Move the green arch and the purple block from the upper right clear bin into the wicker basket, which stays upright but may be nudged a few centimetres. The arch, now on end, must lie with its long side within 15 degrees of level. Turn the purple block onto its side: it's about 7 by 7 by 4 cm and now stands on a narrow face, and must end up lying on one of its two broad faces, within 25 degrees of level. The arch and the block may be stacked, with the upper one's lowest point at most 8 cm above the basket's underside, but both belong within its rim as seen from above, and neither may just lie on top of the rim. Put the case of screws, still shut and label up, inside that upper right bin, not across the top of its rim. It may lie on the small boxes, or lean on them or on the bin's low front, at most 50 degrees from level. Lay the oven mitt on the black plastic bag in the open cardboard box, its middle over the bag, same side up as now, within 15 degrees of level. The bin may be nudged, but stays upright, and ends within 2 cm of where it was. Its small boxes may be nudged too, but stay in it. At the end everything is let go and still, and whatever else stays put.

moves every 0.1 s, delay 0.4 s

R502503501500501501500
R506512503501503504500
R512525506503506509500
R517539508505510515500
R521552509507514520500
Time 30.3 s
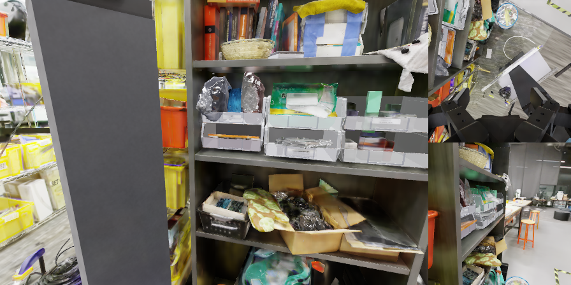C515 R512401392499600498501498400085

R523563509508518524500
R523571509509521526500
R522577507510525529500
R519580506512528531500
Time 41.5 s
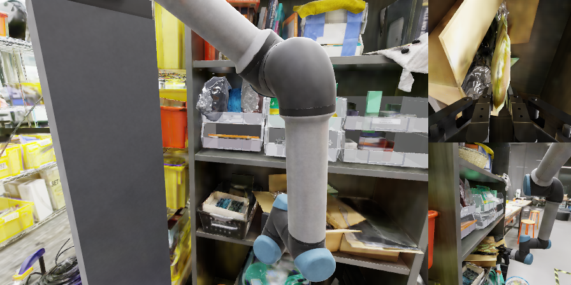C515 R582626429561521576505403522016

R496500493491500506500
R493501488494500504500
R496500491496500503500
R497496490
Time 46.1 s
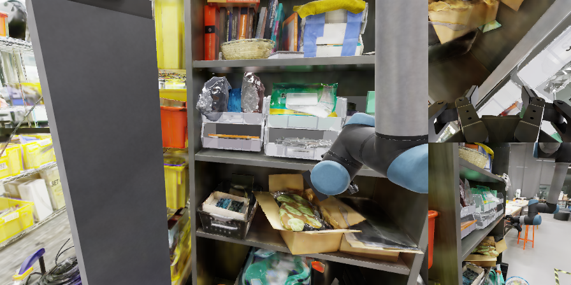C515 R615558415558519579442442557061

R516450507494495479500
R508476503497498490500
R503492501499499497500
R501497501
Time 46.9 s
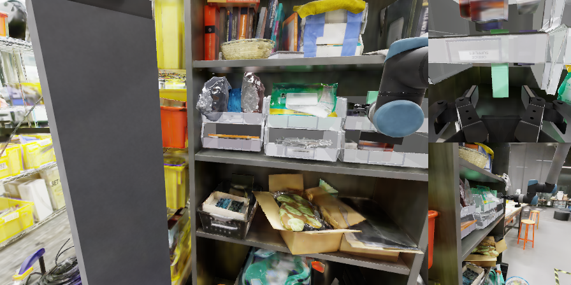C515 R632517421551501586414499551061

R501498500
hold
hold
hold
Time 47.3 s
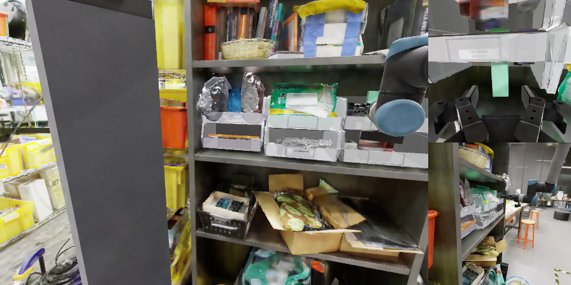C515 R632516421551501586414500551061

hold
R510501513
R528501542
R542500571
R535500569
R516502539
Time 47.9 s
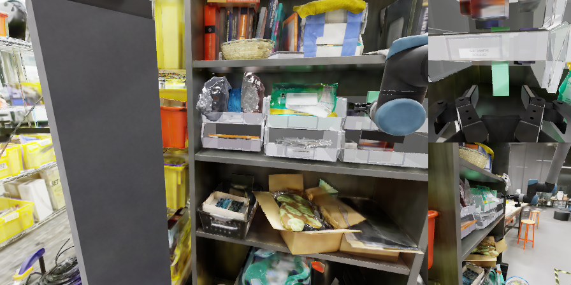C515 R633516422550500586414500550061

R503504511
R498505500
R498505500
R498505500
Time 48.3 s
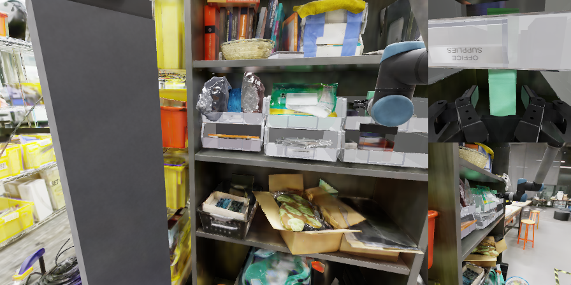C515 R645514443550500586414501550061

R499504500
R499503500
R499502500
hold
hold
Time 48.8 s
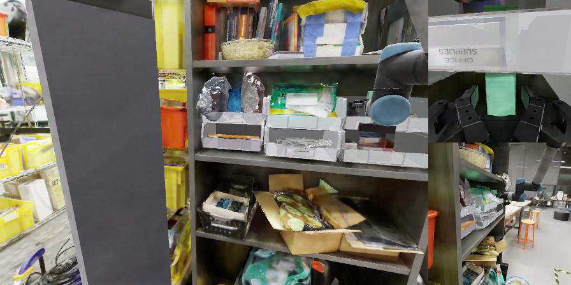C515 R645515443550500586414500550061

hold
R500501500500500500460
R500500500500500500460
R500500500500500500460
R500499500500500500460
R500499500500500500468
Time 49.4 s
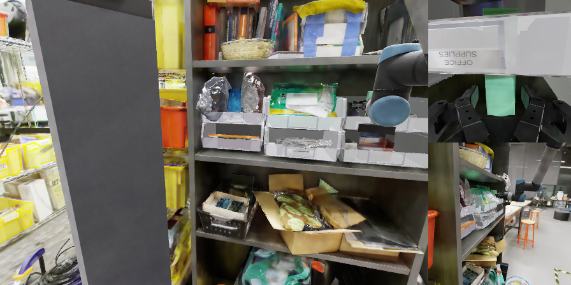C515 R645515443550500586414500550058

R500499500500500500468
R503482509499503499468
R506465518497505497490
R502459520494506492490
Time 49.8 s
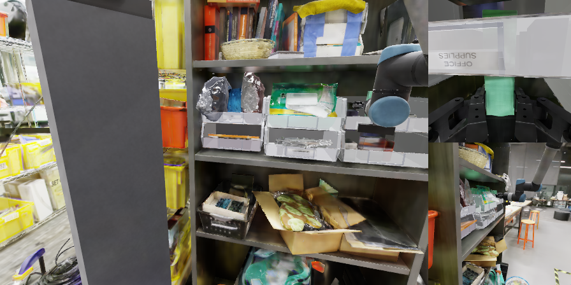C515 R645516443550500586414500550032

R496465515491506488490
R489475506489504484490
R488479502488503483490
R487486496487501482490
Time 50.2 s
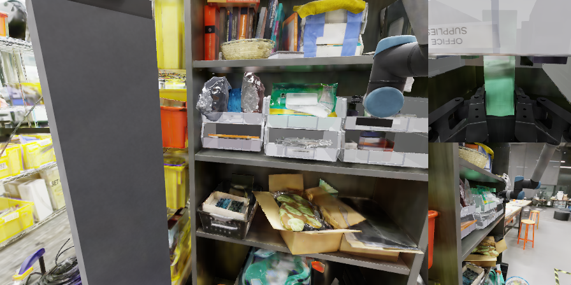C515 R646507448555502584416505554032

R488488495487500482490
R492492495492500488490
R494492494493499489490
R493493491492498489490
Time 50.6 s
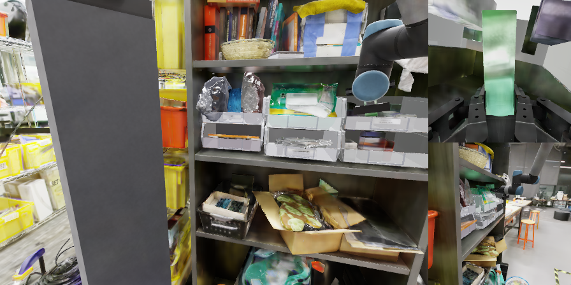C515 R641500449558502581422529555032

R493493491491498488490
R494495489493498490490
R494496488493498490490
R493496485492497489490
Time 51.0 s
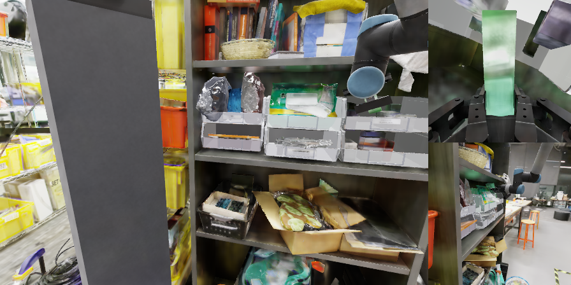C515 R637499447558502582427547550032

R495495489494498492490
R496496488496498494490
R496497487497499495490
R494497484496498494490
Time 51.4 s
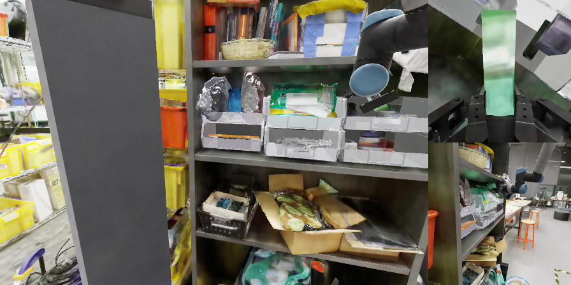C515 R634499443556503583433560543032

R494497485496498494490
R494497485496498494490
R494498485497499496490
R493497484498500497490
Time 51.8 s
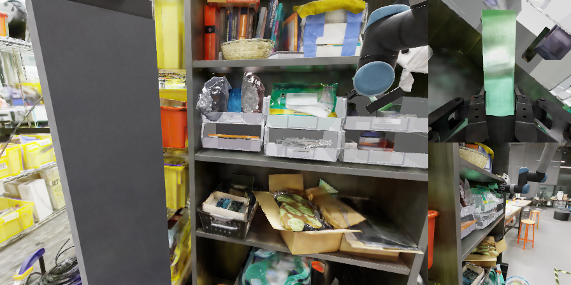C515 R632499439554504584436566538032

R493497484498500498490
R493497484
R494498485499499498490
R493498485
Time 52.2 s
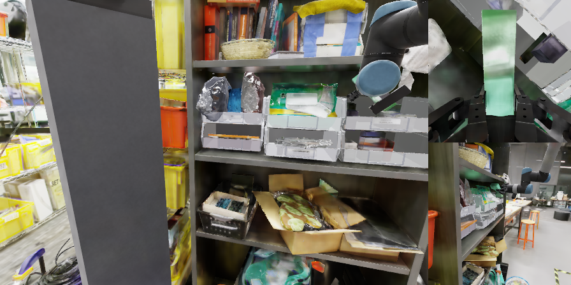C515 R629499434553505585439571535032

R493498485499499498490
R496497489
R496496489
R495495488
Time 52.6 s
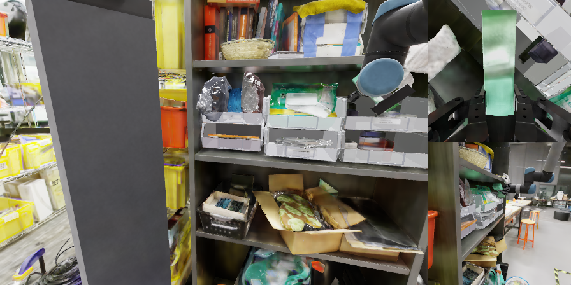C515 R626499429552505585440572533032

R493494485499499499490
R493494485
R493494485
R493495484
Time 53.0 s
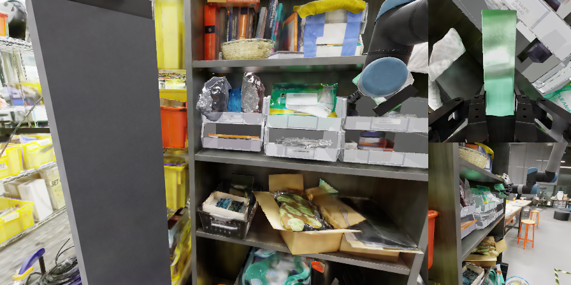C515 R624499424552505585440573533032

R493494484
R495495487
R495493489
R495491488500499500490
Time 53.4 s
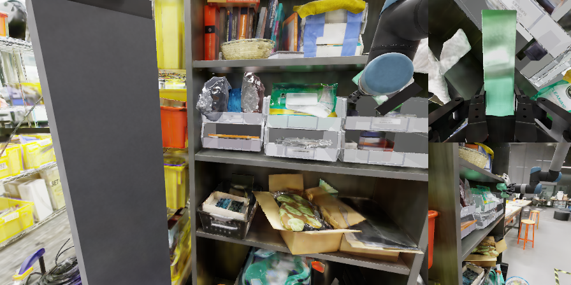C515 R621498419551506586440573531032

R493489487
R493489486
R493490487
R493490486
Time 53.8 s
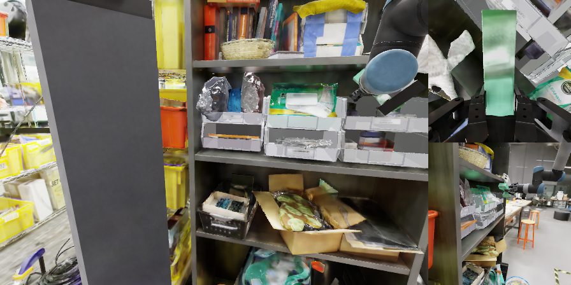C515 R619497415551506586439573531032

R493490487500499500490
R494491489
R486480479501498500490
R478468468502498500490
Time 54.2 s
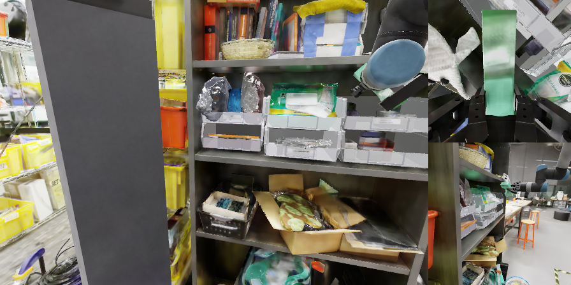C515 R616494411551506586439573531032

R471458460503497501490
R471458461503496501490
R482473475502497500490
R493487488
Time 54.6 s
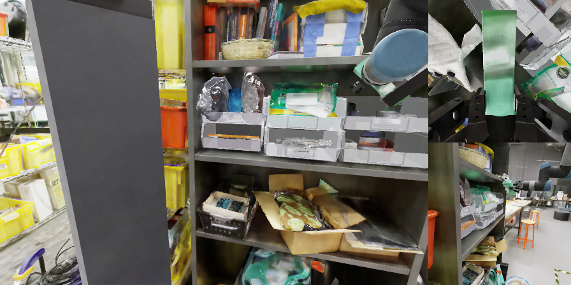C515 R610489404549505587438572531032

R501498499
hold
hold
R499496501499499498490
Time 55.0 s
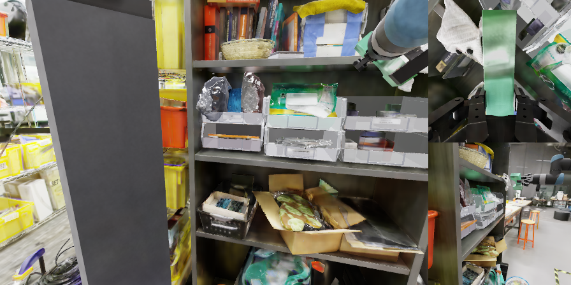C515 R603478394546503589436570530032

R496488506497496493490
R491475514495492485490
R484463522493488476490
R476454529491484468490
R468449533489480462490
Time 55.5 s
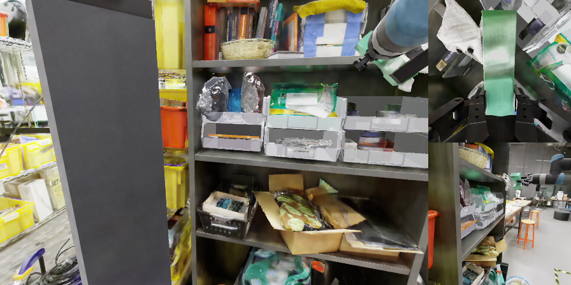C515 R603477395545503589437572529032

R460447535487477456490
R453449535485475452490
R448454534484473448490
R446460530482472446490
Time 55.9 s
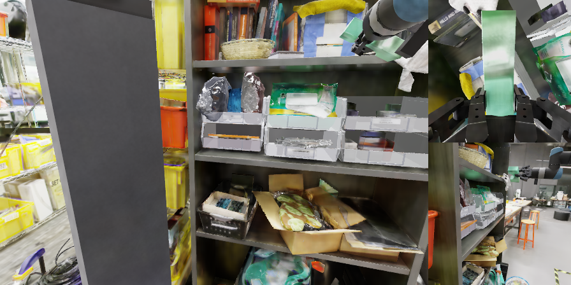C515 R595462404528500596464593511032

R448467525482472444490
R451473519481472443490
R457477514481473443490
R464480508480474445490
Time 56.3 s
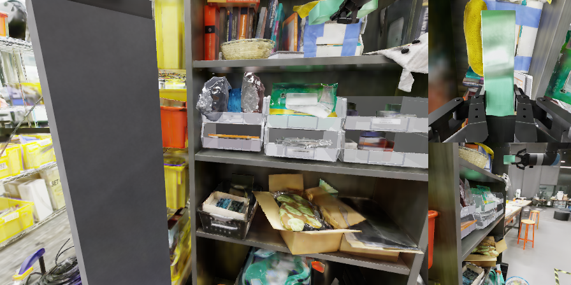C515 R577445416497511599527596490032

R473481503481477447490
R481480500482479450490
R487479498483481454490
R491478496484484459490
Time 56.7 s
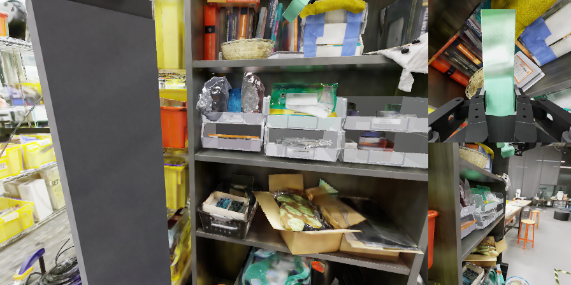C515 R561436421484543589586550491032

R495479495486487465490
R497481496489491471490
R498485497492493479490
R498490498495496487490
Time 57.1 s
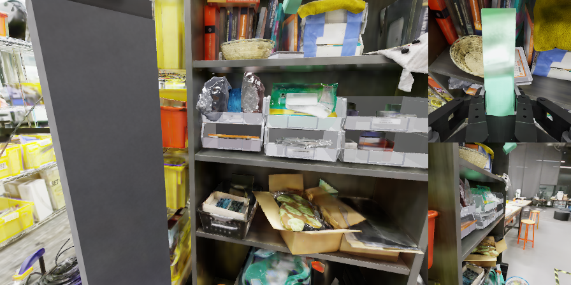C515 R556429421497568573599493510032

R499496499497498495490
hold
hold
hold
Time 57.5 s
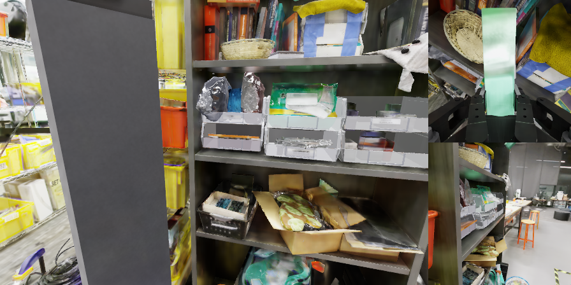C515 R555422419512574566591466522032

hold
R499502503499499499490
R498507509497497497490
R495515517494495494490
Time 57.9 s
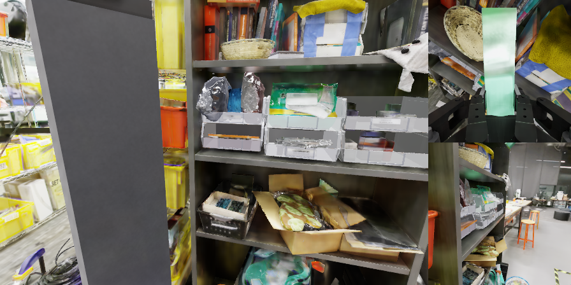C515 R555422419513575565591465523032

R491522526490493491490
R487526534488492488490
R484527541487491485490
R481527545488491482490
R477524547489491480490
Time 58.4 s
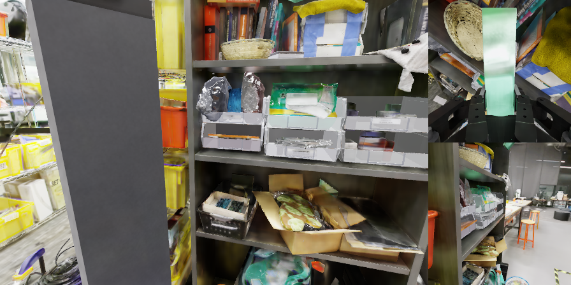C515 R553426424515578561587461530032

R473519548491492480490
R470514547494493480490
R467510543496495481490
R467506537499496483490
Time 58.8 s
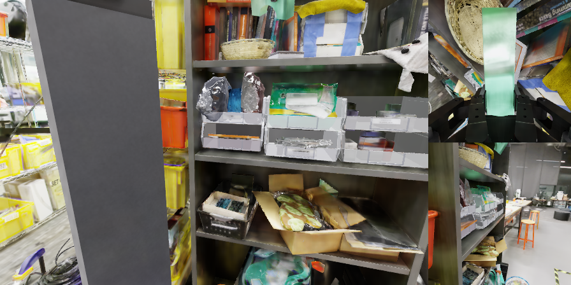C515 R547435440526582550572449546032

R469503530500497486490
R475501522501497489490
R484501513500499493490
R493502505
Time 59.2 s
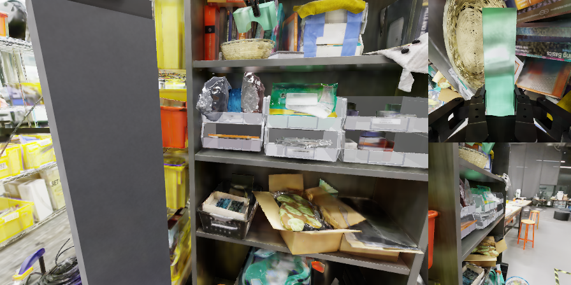C515 R536438456543577548554436554032

R498502501
hold
hold
hold
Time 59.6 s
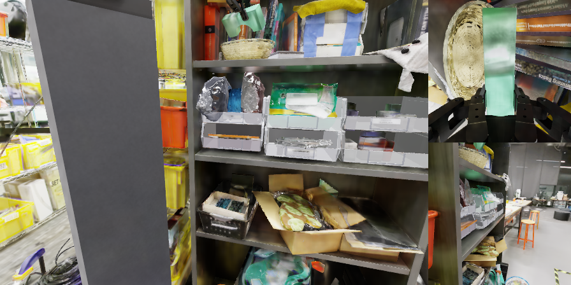C515 R529438462550571550546430555032

hold
R507523506496499505490
R518565516490498513490
R522582519487498516490
R514555511492499510490
R504517503497500503490
hold
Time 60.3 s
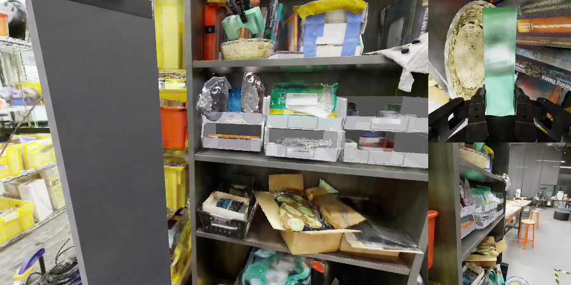C515 R531447464544577547549436559032

hold
hold
hold
R499495498500500500514
